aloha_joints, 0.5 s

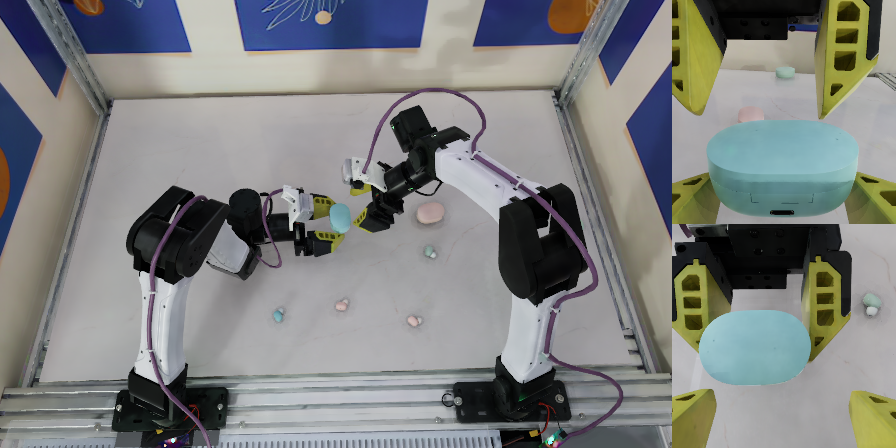R joints 23 110 86 -47 -42 -61, 347 -40 125, -5 71 -70, 100 4 -2, 67. L joints -23 125 45 78 62 0, 329 -2 94, 7 -100 -3, -100 -7 4, 58. Camera -179 -1 959, 51 0 -86, -2 -100 -2
[-0.409, 2.183, 0.778, 1.364, 1.086, 0.006, 0.62, 0.402, 1.926, 1.496, -0.818, -0.734, -1.072, 0.73]

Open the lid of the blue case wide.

[-0.409, 2.183, 0.778, 1.364, 1.086, 0.006, 0.53, 0.383, 2.002, 1.579, -0.866, -0.758, -1.113, 0.71]
